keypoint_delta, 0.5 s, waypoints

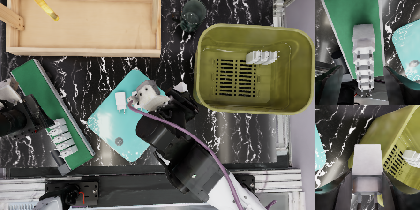R 85 521 30, 4 67 74, 64 -59 49, 36. L -339 585 -55, -1 99 12, 92 -4 40, 56. Camera 741, 4 100 1, 100 -4 0

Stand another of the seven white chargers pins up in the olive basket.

R570444546501511482477527483 L500500500504500502496500498
